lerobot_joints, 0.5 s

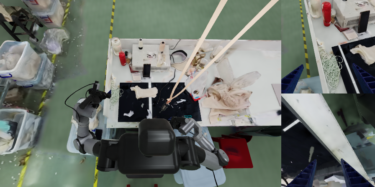R joints 17 -57 9 -143 -49 71 69, 204 -214 37, 19 24 -95, -86 51 -5, 52. L joints -14 47 29 -131 59 87 83, 439 323 280, 78 -21 -59, -25 -97 1, 103. Camera 65 49 1215, 34 -2 -94, -1 -100 1
{"right_j1.pos": 16.7, "right_j2.pos": -56.9, "right_j3.pos": 8.9, "right_j4.pos": -143.2, "right_j5.pos": -48.9, "right_j6.pos": 71.2, "right_j7.pos": 69.3, "right_grip.pos": 50, "left_j1.pos": -13.5, "left_j2.pos": 46.7, "left_j3.pos": 28.9, "left_j4.pos": -130.6, "left_j5.pos": 58.6, "left_j6.pos": 87.3, "left_j7.pos": 83.1, "left_grip.pos": 100}

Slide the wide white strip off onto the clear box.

{"right_j1.pos": 8.7, "right_j2.pos": -36.9, "right_j3.pos": 21.8, "right_j4.pos": -146.0, "right_j5.pos": -27.0, "right_j6.pos": 84.5, "right_j7.pos": 89.0, "right_grip.pos": 50, "left_j1.pos": -13.5, "left_j2.pos": 46.7, "left_j3.pos": 28.9, "left_j4.pos": -130.6, "left_j5.pos": 58.6, "left_j6.pos": 87.3, "left_j7.pos": 83.1, "left_grip.pos": 100}
